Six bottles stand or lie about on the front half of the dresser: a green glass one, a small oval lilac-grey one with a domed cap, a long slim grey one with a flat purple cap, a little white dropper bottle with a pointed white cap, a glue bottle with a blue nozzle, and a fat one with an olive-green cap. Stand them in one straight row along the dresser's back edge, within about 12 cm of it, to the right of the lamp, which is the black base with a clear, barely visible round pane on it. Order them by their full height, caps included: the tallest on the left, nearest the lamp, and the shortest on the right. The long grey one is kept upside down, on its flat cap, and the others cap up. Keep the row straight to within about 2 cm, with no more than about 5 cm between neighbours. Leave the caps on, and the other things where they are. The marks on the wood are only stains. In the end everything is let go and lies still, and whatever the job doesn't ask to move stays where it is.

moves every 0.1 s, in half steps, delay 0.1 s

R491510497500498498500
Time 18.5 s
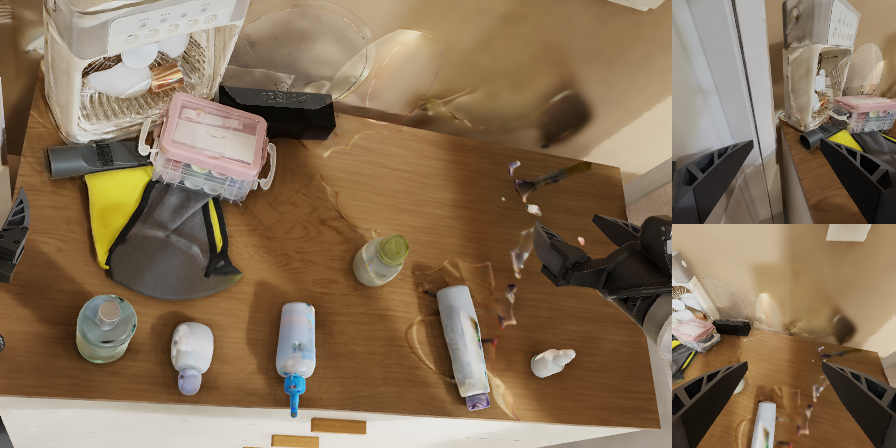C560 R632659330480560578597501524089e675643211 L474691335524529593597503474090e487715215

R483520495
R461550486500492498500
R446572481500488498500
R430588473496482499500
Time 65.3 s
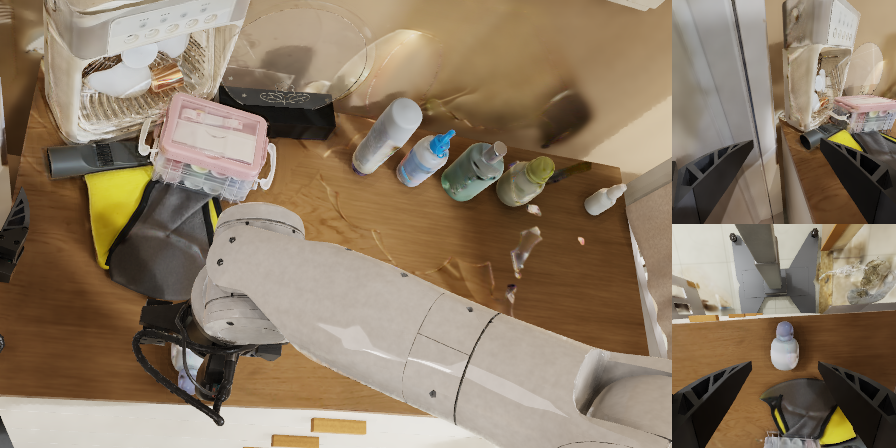C560 R534697297501600500400501506079e588591257 L474691335524529593597503474090e487715215

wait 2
R500512500
R500522500
R502544498
R501558496
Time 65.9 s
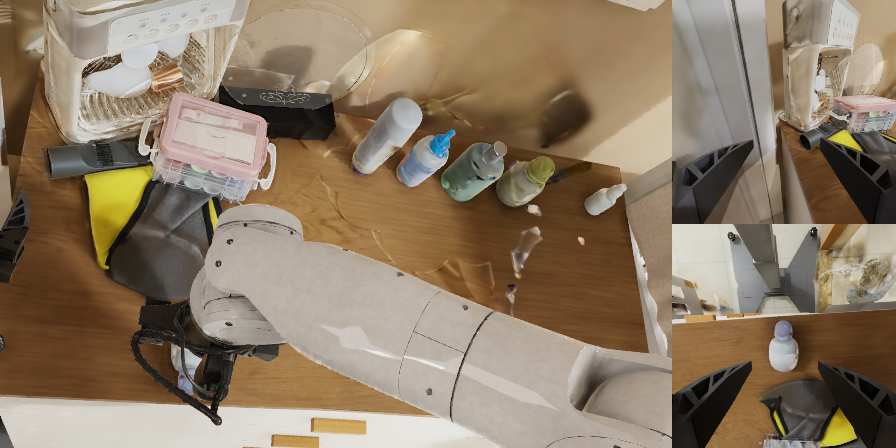C560 R534701297500600500400500506079e588592259 L474691335524529593597503474090e487715215

R503558495e502532536
R504550497e508532537
R499540494
R497532494
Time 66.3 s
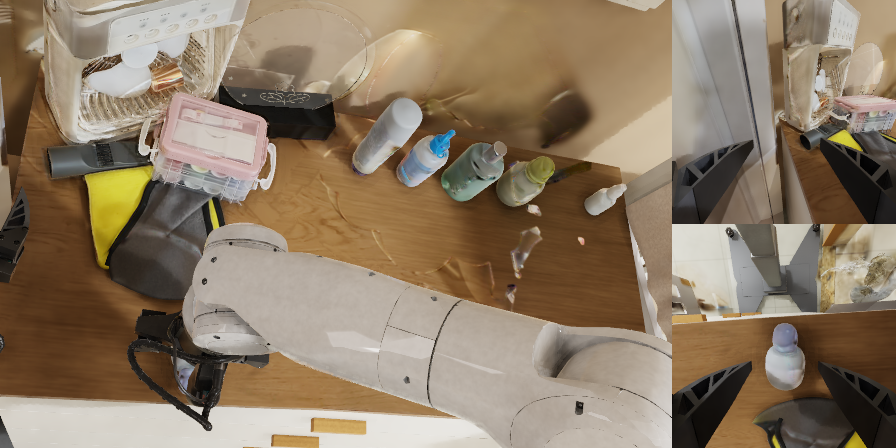C560 R534711297500600500400500506079e588597263 L474691335524529593597503474090e487715215

R502518498500498500460
R502508498500498500460e505506507
R502504498500500500460
R500502498498500500460
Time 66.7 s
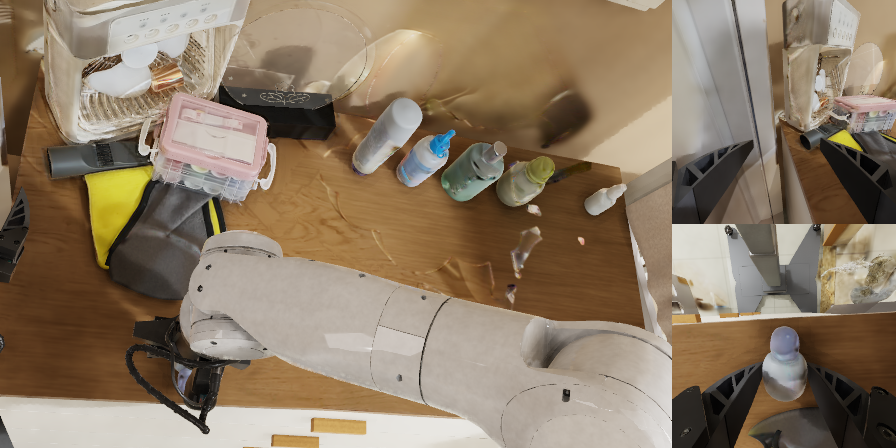C560 R534713297500600500400500506046e587599265 L474691335524529593597503474090e487715215

R502502498498500500460
R502502498500500500460
R502502498500500500460
R502486498
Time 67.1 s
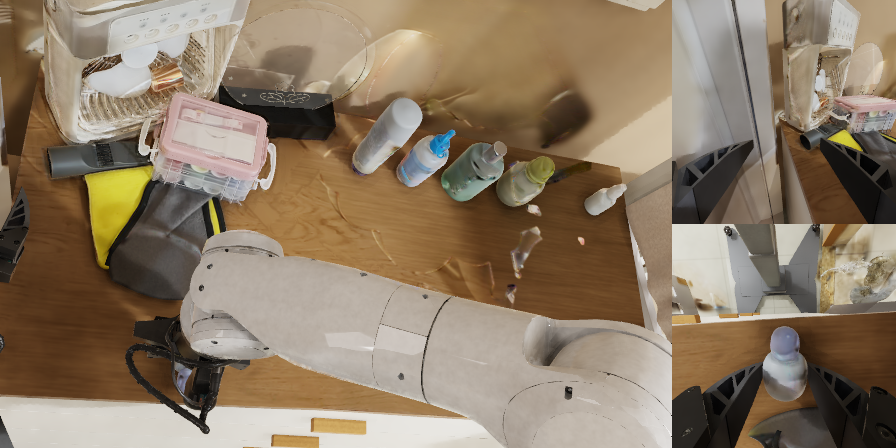C560 R534713297500600500400500506046e588598265 L474691335524529593597503474090e487715215

R500470498
R498444502
R497430505
R497454507e521488492
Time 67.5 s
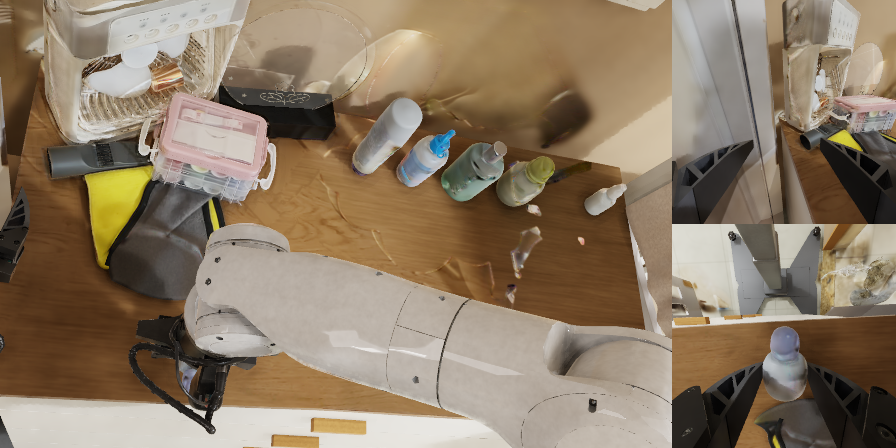C560 R535704296501600499400501505046e590596263 L474691335524529593597503474090e487715215

R497484507e513500504
hold
hold
R498496502
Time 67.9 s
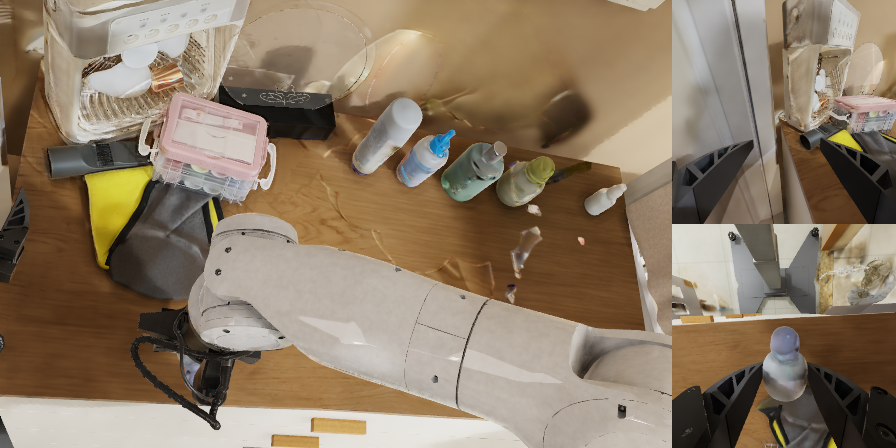C560 R535703296500600499400500505046e592595262 L474691335524529593597503474090e487715215

R498496502
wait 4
R502494502505506503490
R502488502507514507490
R539490503508530511490
